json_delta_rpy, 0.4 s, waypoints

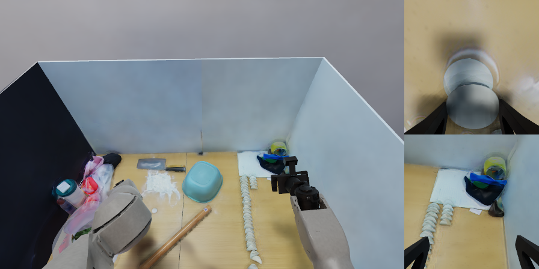R 594 -276 291, 78 -7 -62, 2 -99 15, 89. L 605 424 18, 17 14 -97, 64 -77 0, 51. Base. Camera 157 61 1009, 68 0 -73, 0 -100 0

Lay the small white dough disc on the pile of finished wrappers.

{"right": {"position": {"x": 0.1, "y": 0.1, "z": 0.0}, "rotation": {"roll": 0.0, "pitch": 0.1, "yaw": 0.1}}, "left": {"position": {"x": 0.1, "y": 0.0, "z": -3.3}, "rotation": {"roll": -0.1, "pitch": 0.0, "yaw": -0.1}, "grip": 0.54}, "base": {"forward": -0.1, "left": 0.1, "turn_left": 0.0}}
